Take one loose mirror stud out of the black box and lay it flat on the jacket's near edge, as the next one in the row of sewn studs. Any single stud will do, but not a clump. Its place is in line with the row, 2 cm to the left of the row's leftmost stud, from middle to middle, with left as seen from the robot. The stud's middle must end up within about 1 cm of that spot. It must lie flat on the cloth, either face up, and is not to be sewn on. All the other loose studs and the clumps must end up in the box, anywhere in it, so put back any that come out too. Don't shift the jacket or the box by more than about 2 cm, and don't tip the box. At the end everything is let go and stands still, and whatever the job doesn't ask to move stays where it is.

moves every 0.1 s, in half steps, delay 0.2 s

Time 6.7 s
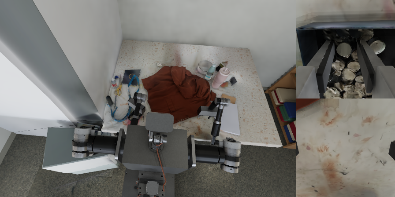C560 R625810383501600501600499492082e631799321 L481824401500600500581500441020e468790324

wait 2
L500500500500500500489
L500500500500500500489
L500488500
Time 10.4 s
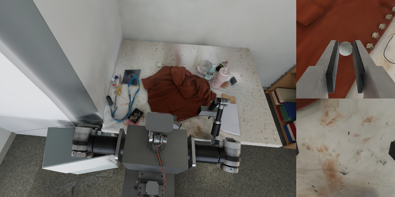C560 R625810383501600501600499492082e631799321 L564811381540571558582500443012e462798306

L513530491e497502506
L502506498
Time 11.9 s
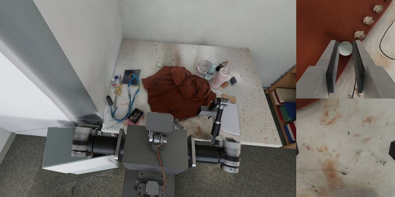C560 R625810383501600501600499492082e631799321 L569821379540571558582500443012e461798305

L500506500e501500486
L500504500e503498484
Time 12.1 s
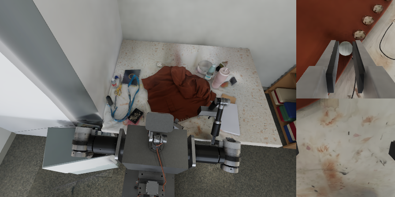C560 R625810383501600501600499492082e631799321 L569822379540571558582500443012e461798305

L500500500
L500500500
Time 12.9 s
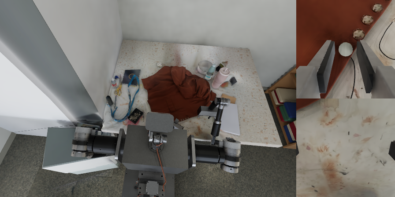C560 R625810383501600501600499492082e631799321 L570822379540570558582500443021e462798304

hold
hold
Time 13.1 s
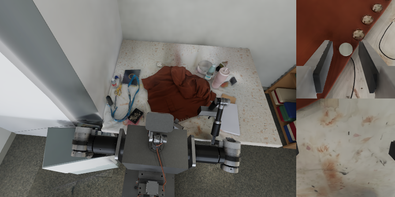C560 R625810383501600501600499492082e631799321 L570822379540570558582500443023e462798304

L498492498
L498482496
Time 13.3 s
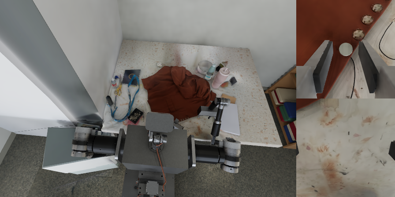C560 R625810383501600501600499492082e631799321 L570822379540570558582500443023e462798304

L495468492500500500522
L495458490500500500522
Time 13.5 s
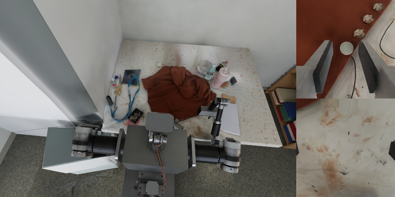C560 R625810383501600501600499492082e631799321 L569822379540571558582501443023e462798304

L495456490500500500540
L493456491502500500537
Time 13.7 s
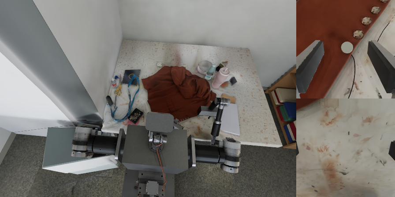C560 R625810383501600501600499492082e631799321 L568818378539571558582501443043e462798306

L495474494502500498512e501500506
L502494500
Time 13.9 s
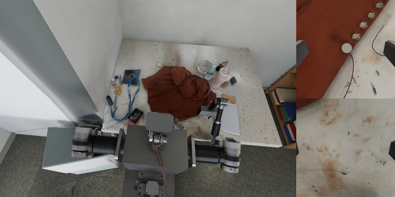C560 R625810383501600501600499492082e631799321 L567814376539572558582501443076e462797309

hold
hold
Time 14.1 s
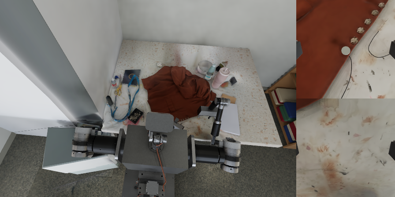C560 R625810383501600501600499492082e631799321 L568811376540571558582500443082e462797310

hold
hold
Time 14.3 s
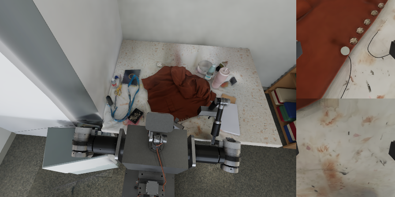C560 R625810383501600501600499492082e631799321 L568811376540570558582500443082e462797309

hold
hold
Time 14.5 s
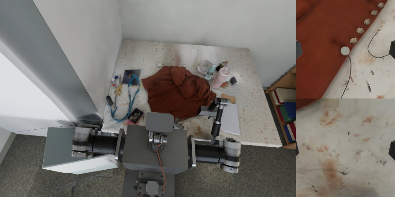C560 R625810383501600501600499492082e631799321 L568811376540570558582500443082e462797309

hold
hold
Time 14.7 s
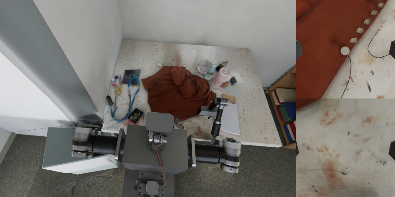C560 R625810383501600501600499492082e631799321 L568811376540570558582500443082e462797309

hold
hold
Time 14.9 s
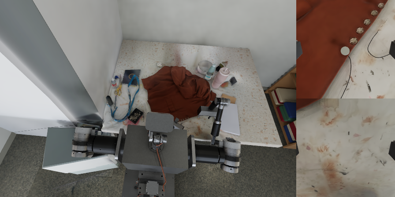C560 R625810383501600501600499492082e631799321 L568811376540570558582500443082e462797309

hold
hold
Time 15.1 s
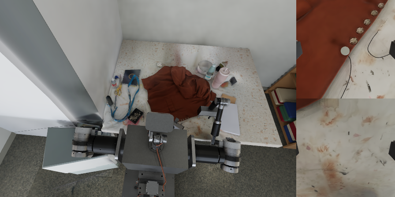C560 R625810383501600501600499492082e631799321 L568811376540570558582500443082e462797309

hold
hold
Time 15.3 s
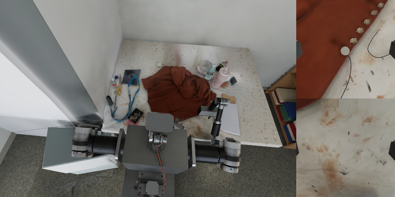C560 R625810383501600501600499492082e631799321 L568811376540570558582500443082e462797309

done
